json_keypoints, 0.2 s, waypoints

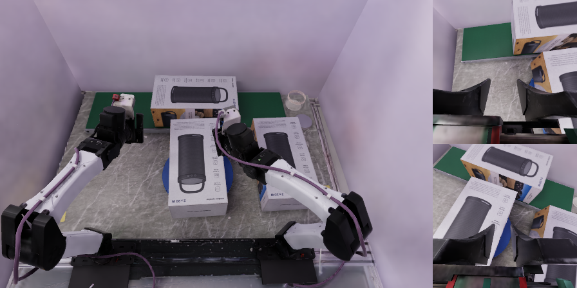R 326 -92 209, 84 32 -44, 38 -92 4, 41. L 373 229 206, 85 -2 -52, -7 -100 -6, 66. Camera -184 -18 956, 55 -6 -83, -4 -100 5
{"right": {"points": [226.1, -131.2, 262.5, 314.8, -64.2, 208.1, 338.0, -120.6, 210.6]}, "left": {"points": [270.2, 232.4, 268.1, 369.7, 186.4, 202.9, 375.5, 272.4, 208.3]}}

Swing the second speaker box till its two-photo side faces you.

{"right": {"points": [183.4, -73.2, 269.3, 238.3, -7.3, 181.6, 269.9, -46.6, 186.6]}, "left": {"points": [257.2, 302.2, 255.2, 325.0, 275.5, 151.4, 337.1, 354.1, 171.5]}}
